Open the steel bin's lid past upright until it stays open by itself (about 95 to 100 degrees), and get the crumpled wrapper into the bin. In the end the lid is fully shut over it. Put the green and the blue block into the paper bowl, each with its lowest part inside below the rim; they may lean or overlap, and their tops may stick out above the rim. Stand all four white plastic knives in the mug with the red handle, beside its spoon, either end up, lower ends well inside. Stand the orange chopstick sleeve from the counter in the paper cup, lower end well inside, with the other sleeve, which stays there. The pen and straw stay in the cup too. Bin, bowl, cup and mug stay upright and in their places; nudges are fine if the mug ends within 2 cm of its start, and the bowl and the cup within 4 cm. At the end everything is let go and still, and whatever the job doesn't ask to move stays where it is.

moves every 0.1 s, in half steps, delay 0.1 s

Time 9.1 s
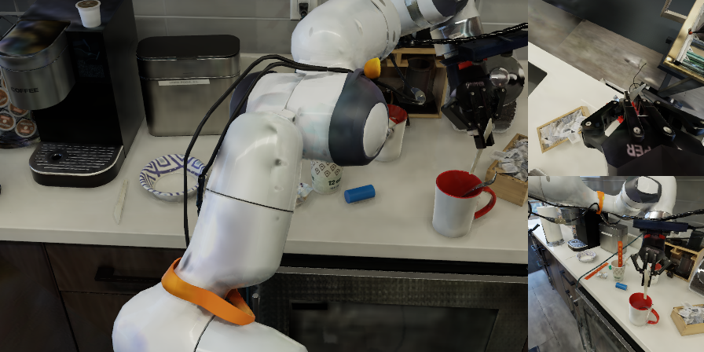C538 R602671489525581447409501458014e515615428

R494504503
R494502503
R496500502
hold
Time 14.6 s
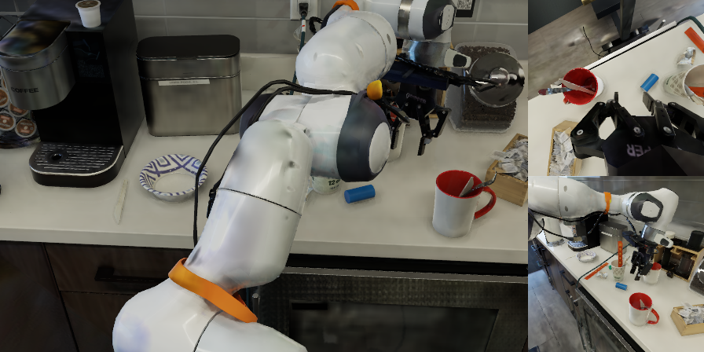C538 R571694516483595473423504563053e518626435

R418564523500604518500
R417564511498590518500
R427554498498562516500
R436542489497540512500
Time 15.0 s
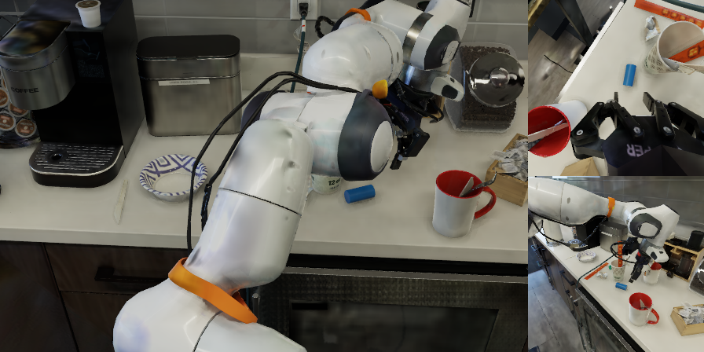C538 R562707521467593486459500591054e518625434

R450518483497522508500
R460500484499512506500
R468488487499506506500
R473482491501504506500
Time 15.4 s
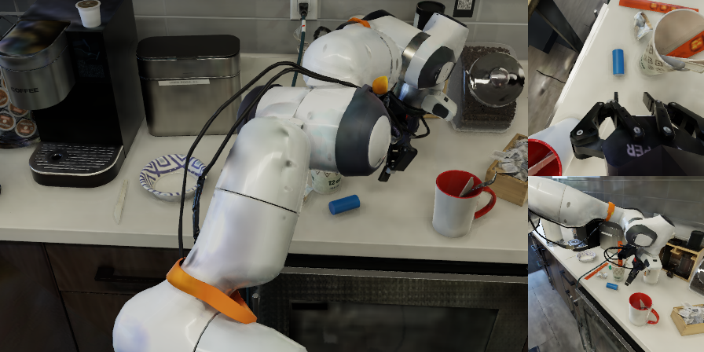C538 R559711520465593487467500594054e517622433

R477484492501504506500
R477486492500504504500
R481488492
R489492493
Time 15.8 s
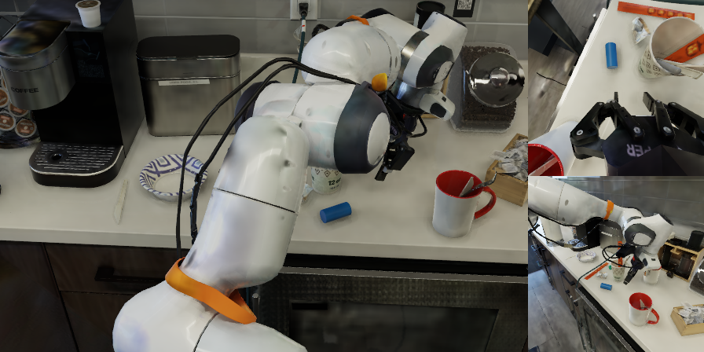C538 R557710519463592488468500595054e516620432

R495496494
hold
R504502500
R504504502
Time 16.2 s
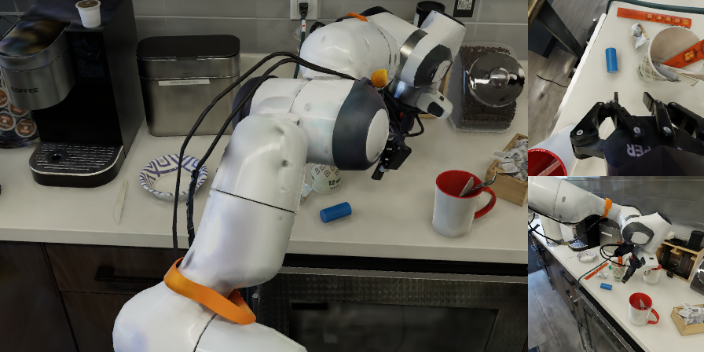C538 R556709518463592488469500595054e515618430

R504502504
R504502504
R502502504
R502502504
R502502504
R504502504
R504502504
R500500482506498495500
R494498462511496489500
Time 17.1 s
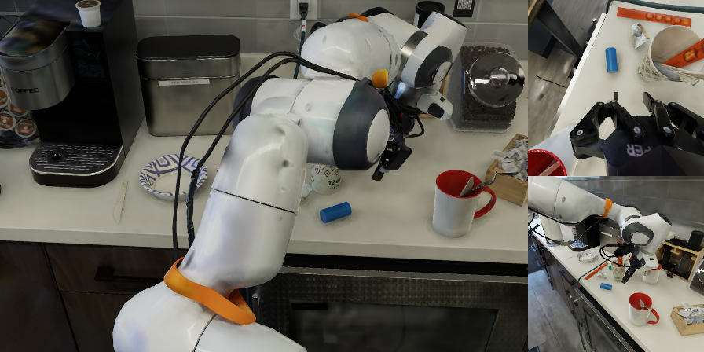C538 R556709519463592489469499595054e515616429

R484494427518494482500
R473488410516492482500
R461478377522490476500
R462478383518490478500
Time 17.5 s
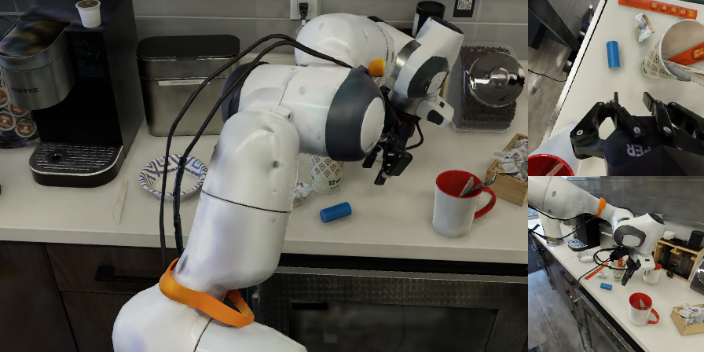C538 R557710515471596498469492595054e510606422

R444484371521490474500
R429488363525490469500
R406502391525490471500
R385508420522488476500
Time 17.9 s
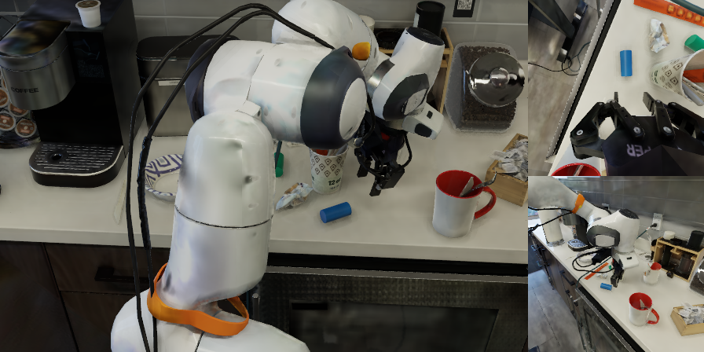C538 R551709503484598510466485593054e502593409

R393528455516490482500
R412548481511492487500
R447564493505496491500
R474572501
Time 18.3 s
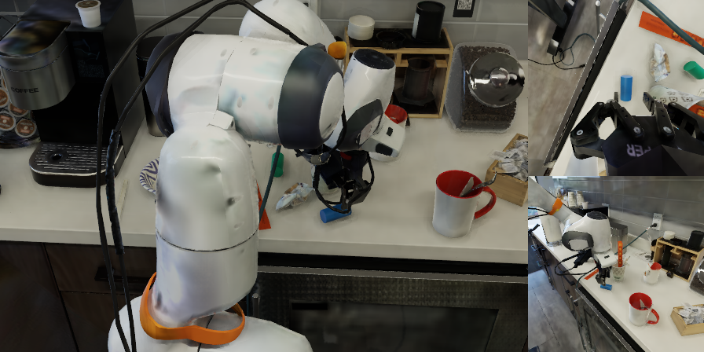C538 R536714500491598517460481590054e495587401

R494566503
R501558506
R500540504
R500522504
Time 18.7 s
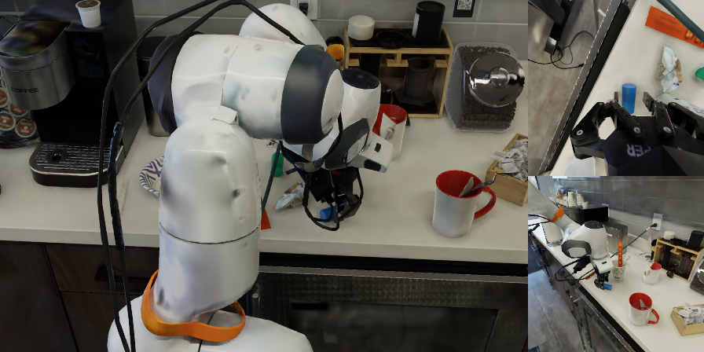C538 R535722501492598516461482590054e496589405

R500510504500498500460
R500504504502498500460
R500502504502498500460
R498502502500498502460
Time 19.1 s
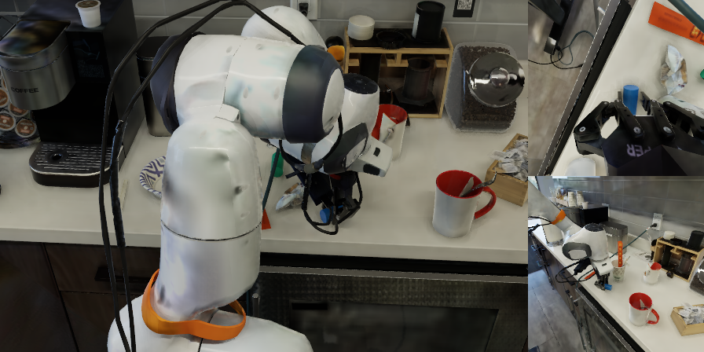C538 R535723501493598517461482590032e496590406

R498504502500498502469
R500504500500496500472
R500504500500498500472
R502504500500498500472
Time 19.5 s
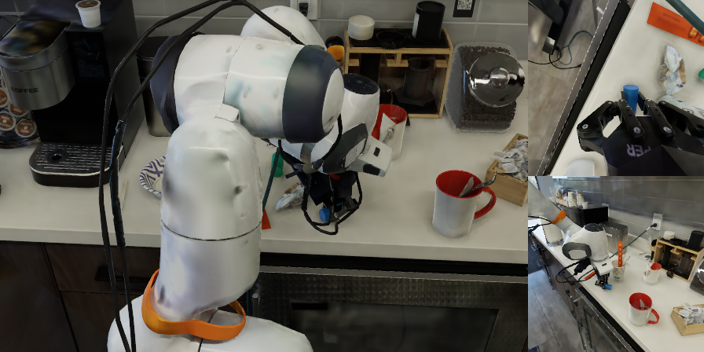C538 R534723501492598517460481590029e496590406

R502504500
R504504498
R502504498
R502504498
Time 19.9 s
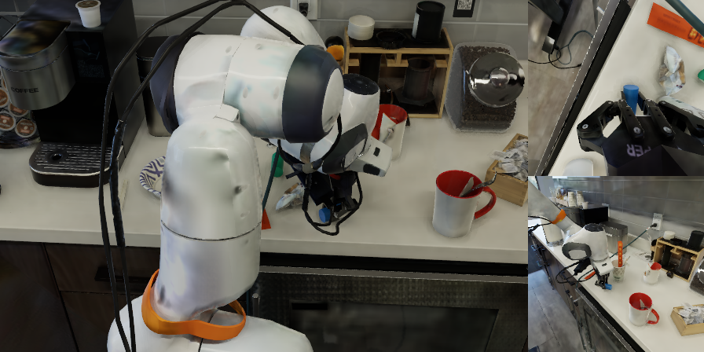C538 R534723501492598517460481590029e496590406

R502504498
R502504498
R502504498
R500480498
R500456496
R464422498498494500490
R428388502498488500490
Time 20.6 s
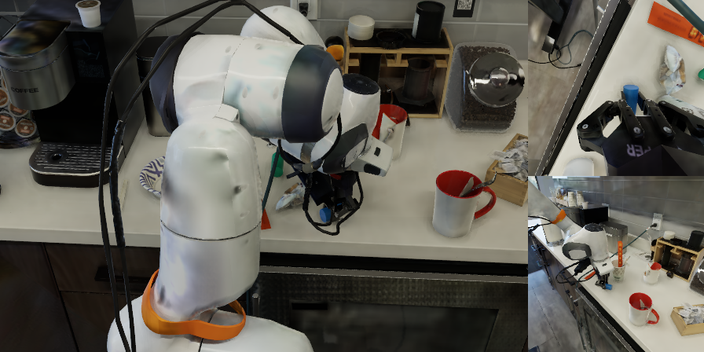C538 R534722501492598517460481589029e495589404

R380368509498472498490
R348362510498460498490
R329374516496450496490
R323390519496444496490
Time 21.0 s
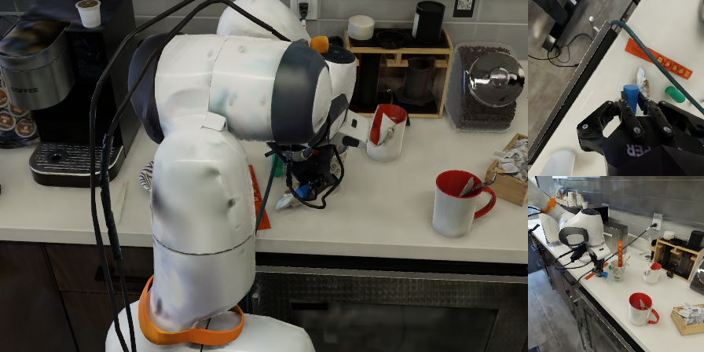C538 R515707506488598515444481581029e490586399

R326410528496442496490
R331426536498438496490
R334444544498436496490
R337458553498436496490
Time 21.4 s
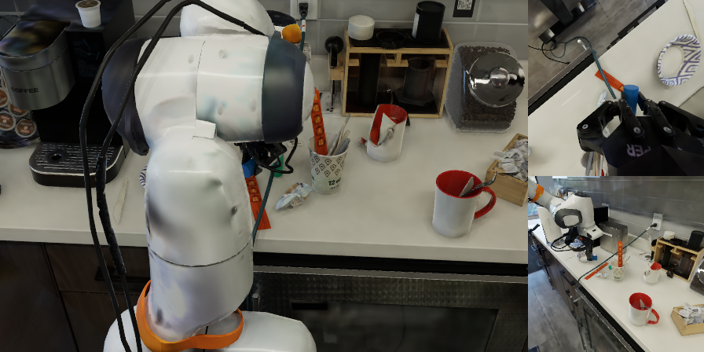C538 R487697512483598511423480560029e485585397

R340488563500438496490
R345514573500438496490
R372554568498450496490
R398584563497460494490
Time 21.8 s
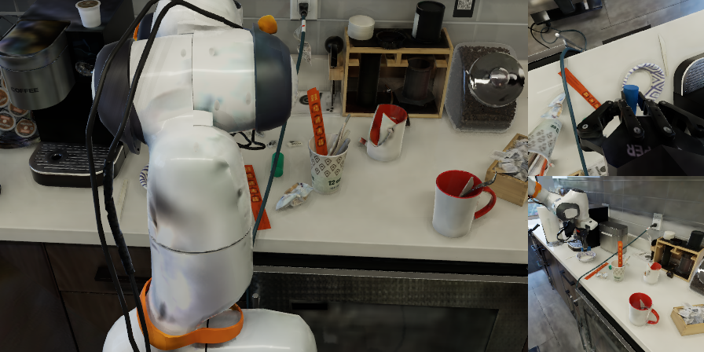C538 R461698520480598507408479534029e482588405

R441596546497476494490
R472594537502486496490
R493574527504492496490
R502552520504496496490
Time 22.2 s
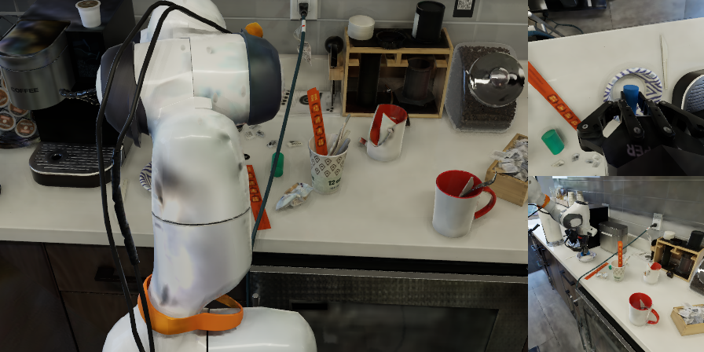C538 R453715524480598503406480526029e479595417

R504526516504498496490
R501512514
R501496512504498496490
R501486512504496498490
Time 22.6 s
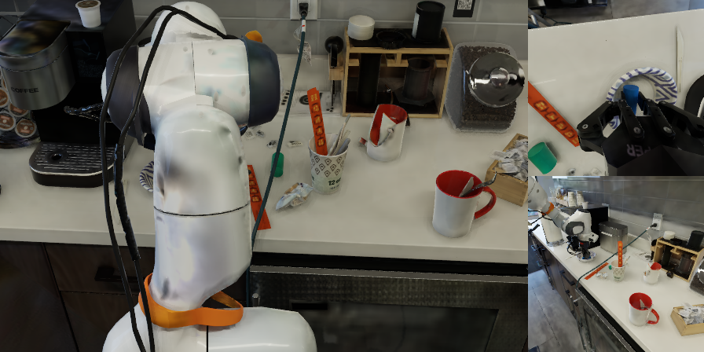C538 R453722525480598502406480526029e479598421

R501482510504496498514
R501482510504498498511
R501482508504498498511
R501482508
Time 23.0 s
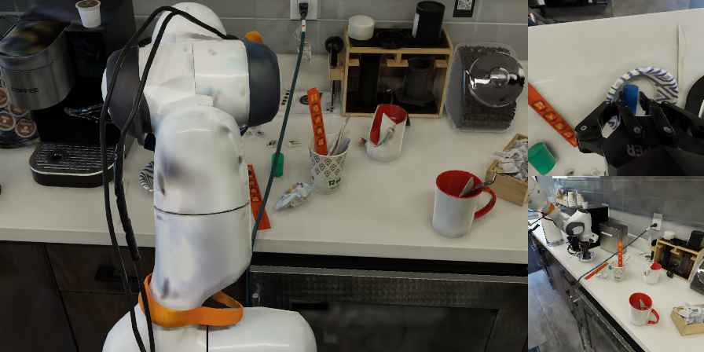C538 R453722525480598503405480525040e479598421

R501484506
R502486504
R504490500
R504492498
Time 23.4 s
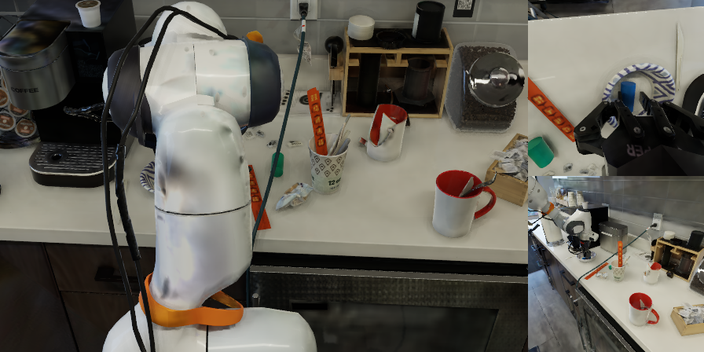C538 R453721527481598504405481523040e480598421

R501494494
R499496494
R499496494
R499498492
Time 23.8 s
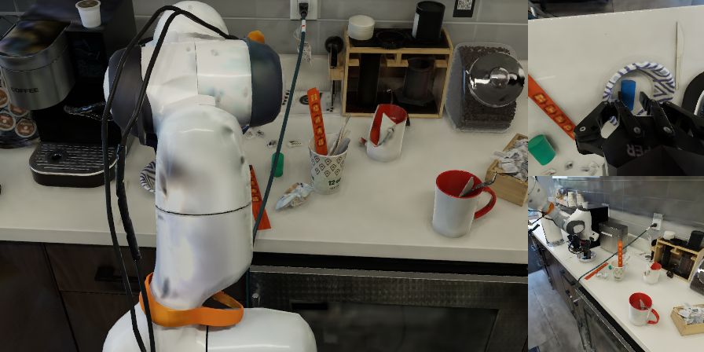C538 R453720527481598504405481524040e480598421

R501500492
R501502492
R501502492
R501502492
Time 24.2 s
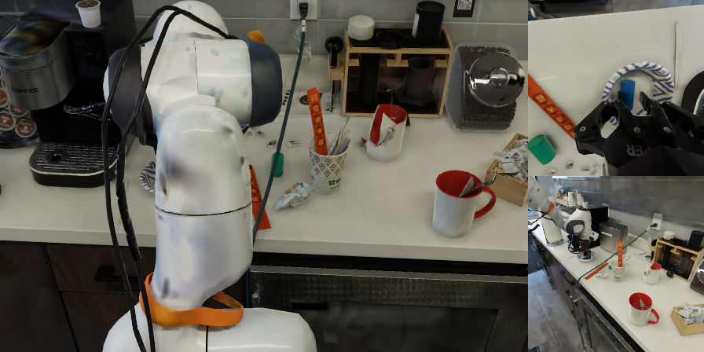C538 R453720527481598504405481525040e480598421

R501500494
hold
hold
hold
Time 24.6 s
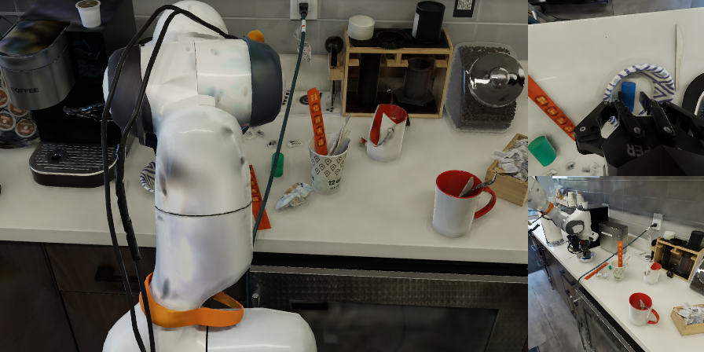C538 R453720526481598504405481525040e480597420

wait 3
R500480502
R500460502
R509440513504500500500
R518426522506498499500
R538422554528494497494
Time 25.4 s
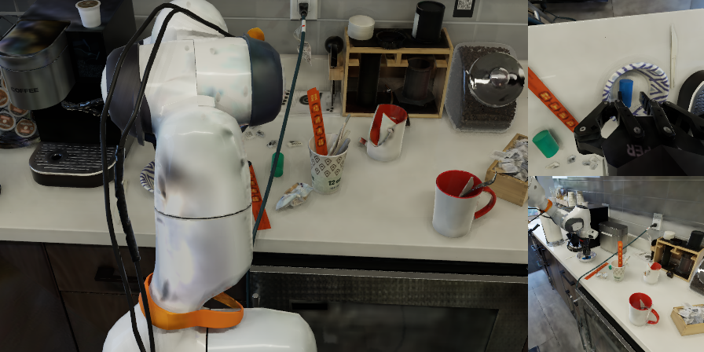C538 R454714527481598506405480524040e480596418

R555424583548488495494
R558428611569482491481
R554436617583478485485
R533436619590478480474
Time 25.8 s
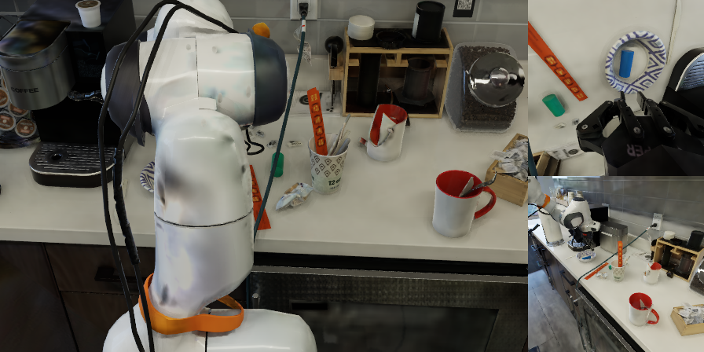C538 R461701543484592535403478513021e481594415

R514432617594478476484
R490432614592480474482
R476436615587482471489
R465450610572486474500
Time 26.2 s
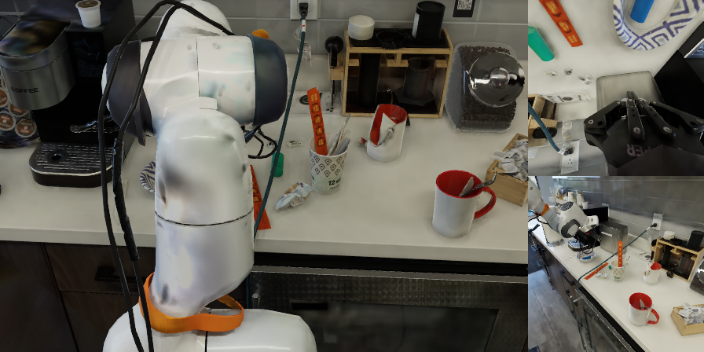C538 R462688559488567573401487496001e480595417

R465460606556490476500
R474470599536494482500
R485474592523496486500
R498484573515500490500
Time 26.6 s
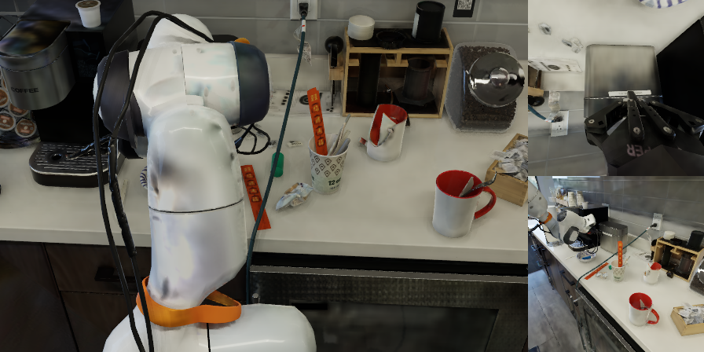C538 R457683569489551585401496490001e476601424

R504492554509500493500
R506502540507500493500
R505508530505500493500
R505508528503500494500
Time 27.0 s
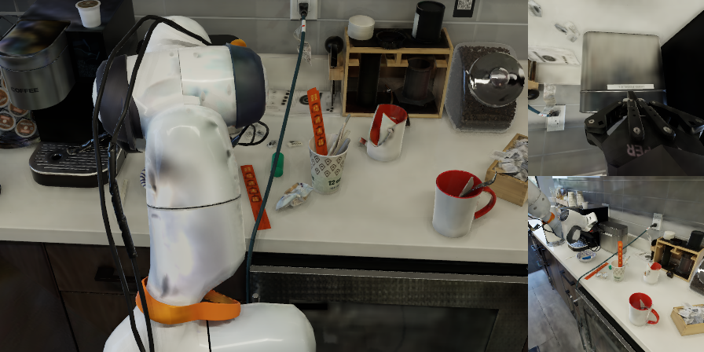C538 R456681572489549586401497490001e475603426

R505508526503502494500
R504506524
R500506516
R497502510
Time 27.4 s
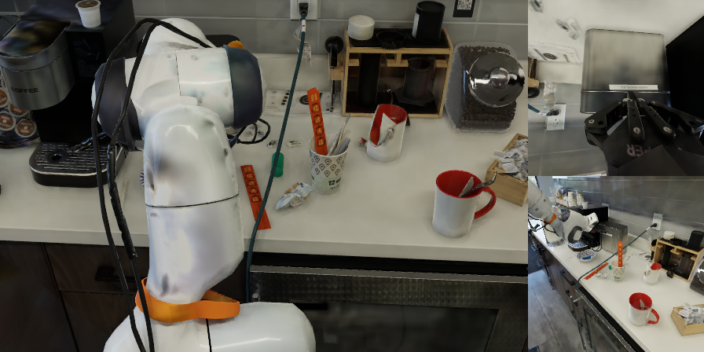C538 R457682575491549587400499490001e474605427

hold
R504498500
R504496496
R501498494
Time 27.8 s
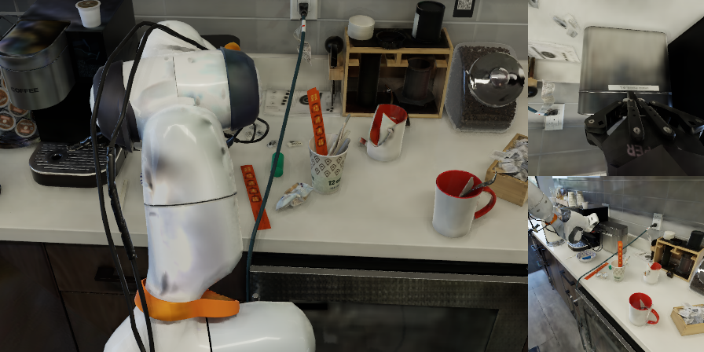C538 R457682576491548587400500490001e473606428

R501498494
R499500494
R499500494
R499500494
R499500494
R499500494
R496486498502498502500
R492474505504498502500
R491464509506498503500
R492458515506498503500
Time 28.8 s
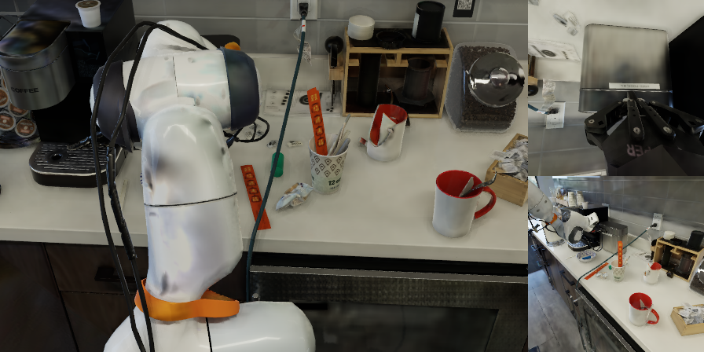C538 R457680576492547588400500490001e473606428

R491466513504498504500
R493478511
R495490507
R494496505
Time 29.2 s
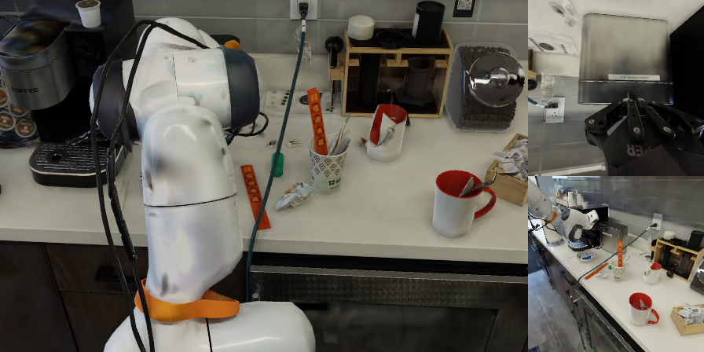C538 R457676577491545589400500490001e473605428

R494496505
R496496504
R498498504
R500500504
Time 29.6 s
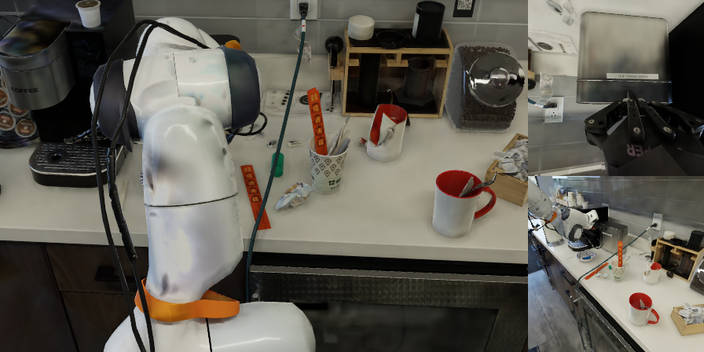C538 R456675578491544589401499490001e473605428

hold
hold
R498504500
R498504500
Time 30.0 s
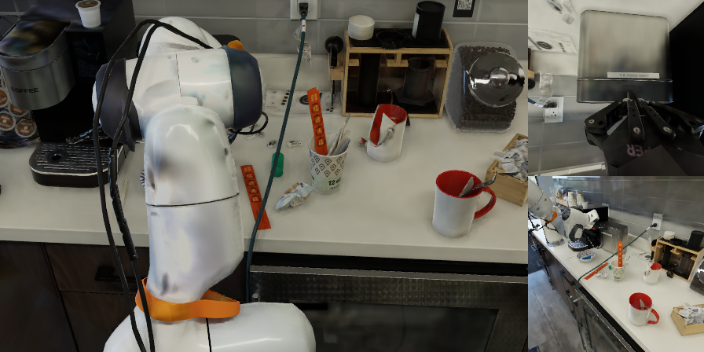C538 R456675578490544589401499490001e474605428

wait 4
R500500502
R500500504
R500500504
hold
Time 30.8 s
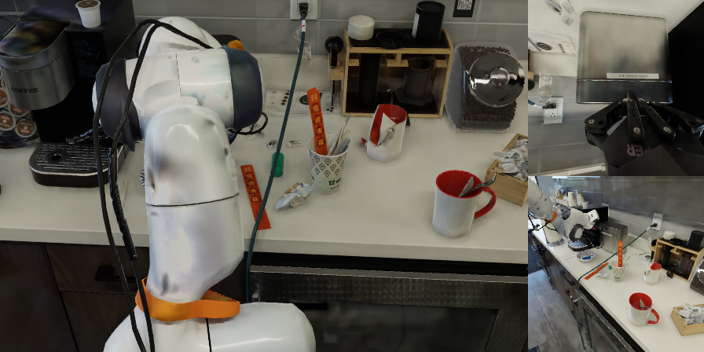C538 R456676578490545589401498490001e474605428

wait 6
R501492506502500500500
R499482510504500500500
R499474514506500499500
R497468514506500499500
R498464516508500501500
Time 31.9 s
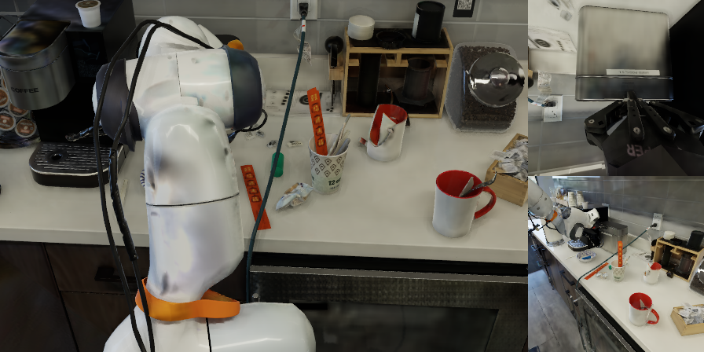C538 R456673579490544589401498490001e474605428

R498458518508500501500
R497466514508500499500
R499478510
R499490506
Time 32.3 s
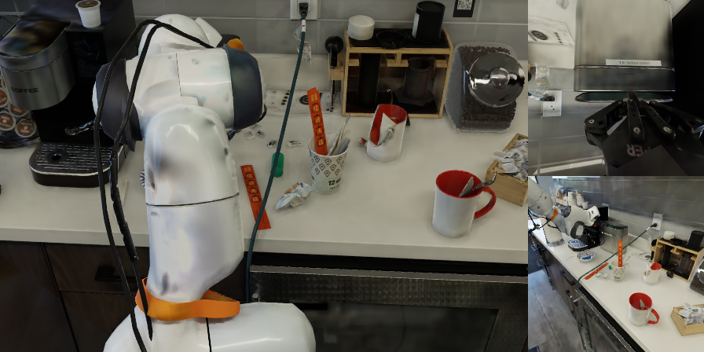C538 R455669581490541591401498489001e474605428

R500494504
R500496502
R500496502
R500496502
R500496502
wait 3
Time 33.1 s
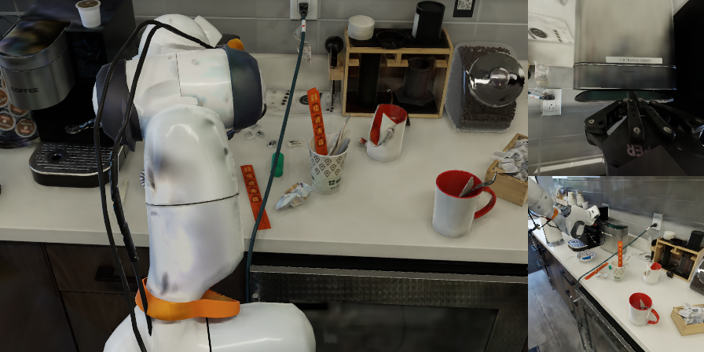C538 R456668582490540591401498490001e474606428

hold
hold
hold
hold
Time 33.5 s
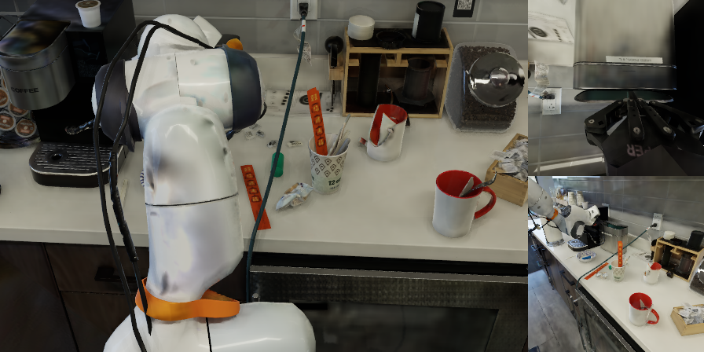C538 R455668582490540591401499489001e473606428

hold
hold
R501486510
R502472520502500500500
R502454536504500502500
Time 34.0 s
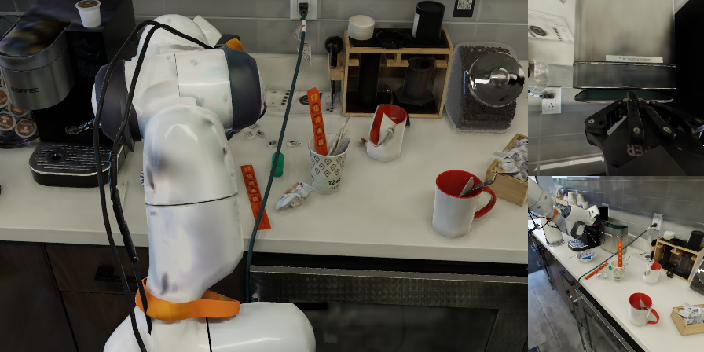C538 R455667583490539592401499489001e473606429

R501444550
R501444566504500502500
R500444576
R499456589502500500500
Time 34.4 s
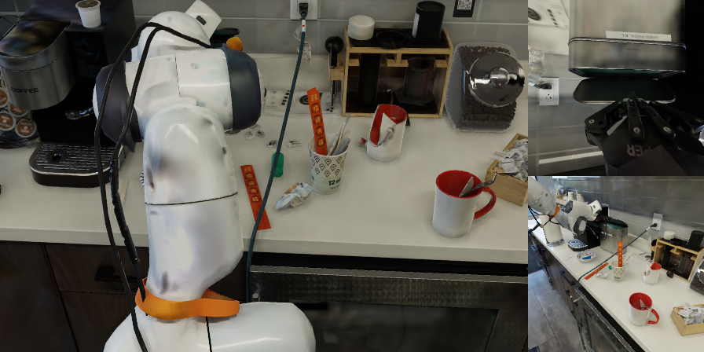C538 R456657589490535593401499489001e473608430

R498468595
R498482595
R498494593
R498504581
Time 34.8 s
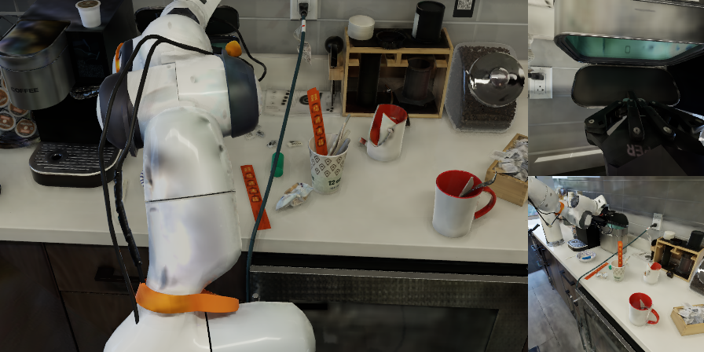C538 R456652601490535593401500489001e472615435

R497508571
R498510559
R499508548
R502506534
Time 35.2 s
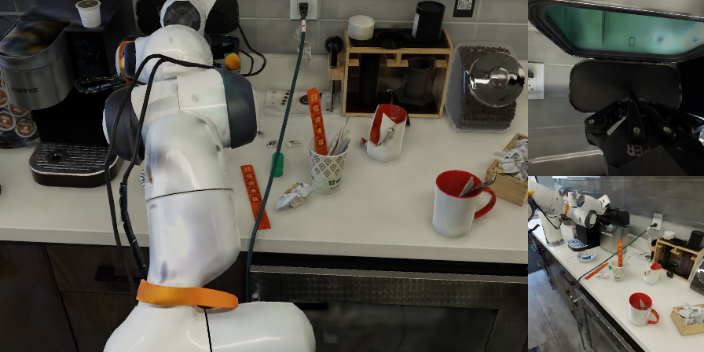C538 R455653608490534593401501489001e472623441

R502506522
R503506514496502504500
R505506510496502504500
R505506508494502505500
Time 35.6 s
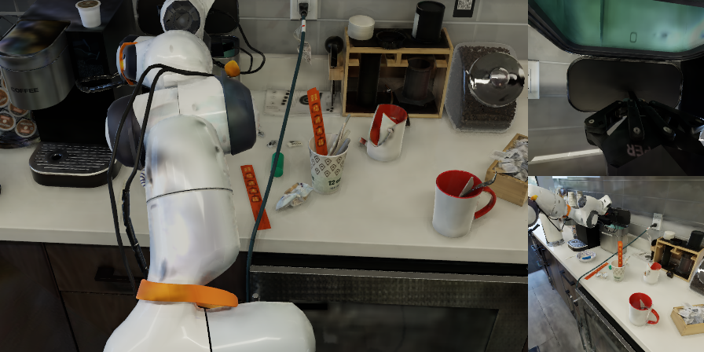C538 R454653610490533594401502489001e471626442

R507506505494502505500
R506506503495502507500
R506504503
R504504502
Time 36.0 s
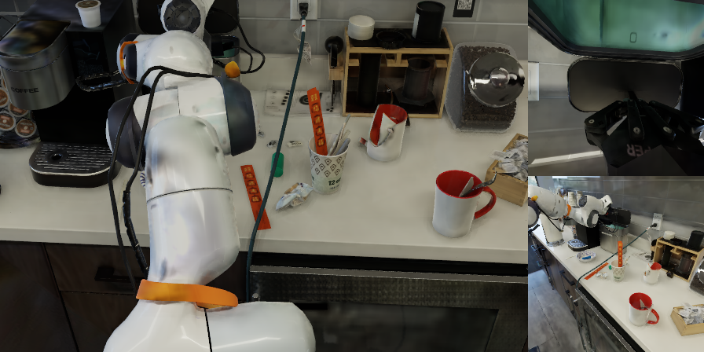C538 R455653611490535593401500489001e471627443

R504502502
hold
hold
hold
